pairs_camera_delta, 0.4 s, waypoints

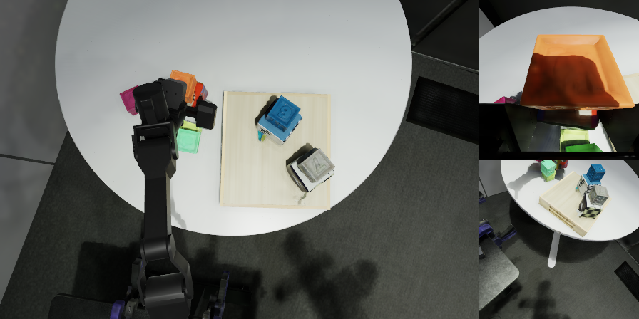R -135 -160 853, 17 -62 77, 97 23 -3, 65. Camera 942, 0 -11 -99

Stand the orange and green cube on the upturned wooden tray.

position x=+22 y=+20 z=-88 rotation rx=+0.4 ry=-0.1 rz=+0.1 grip=-15
